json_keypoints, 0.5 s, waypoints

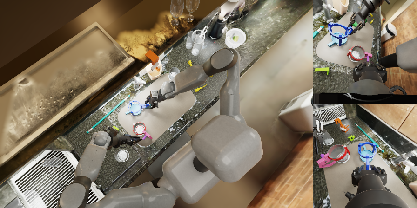R 457 -23 49, 23 45 -86, 90 -45 1, 34. L 290 148 105, -29 -60 -75, -83 -23 51, 22. Camera 132 133 1272, 23 -18 -96, -62 -79 0
{"right": {"points": [429.4, -76.5, 152.6, 432.8, -10.6, 48.7, 481.6, -34.9, 49.2]}, "left": {"points": [325.3, 219.8, 194.6, 272.5, 143.5, 115.7, 307.7, 153.1, 94.2]}}

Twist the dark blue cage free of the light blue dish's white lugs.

{"right": {"points": [432.7, -70.9, 143.2, 436.6, -5.1, 39.3, 484.8, -29.3, 39.8]}, "left": {"points": [325.1, 220.0, 194.4, 272.3, 143.7, 115.4, 307.5, 153.3, 94.0]}}
